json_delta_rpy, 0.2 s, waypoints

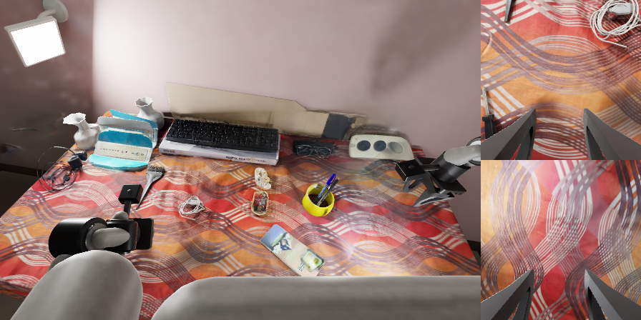R 421 -390 166, -2 21 -98, 100 8 0, 45. L 350 303 109, 48 1 -88, 2 -100 0, 41. Base. Camera 66 58 673, 69 0 -72, 0 -100 0

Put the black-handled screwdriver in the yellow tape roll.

{"right": {"position": {"x": -0.1, "y": 0.0, "z": -0.1}, "grip": 0.49}, "left": {"position": {"x": -21.6, "y": 48.3, "z": -5.0}, "rotation": {"roll": 0.4, "pitch": 3.5, "yaw": 5.2}, "grip": 0.47}}
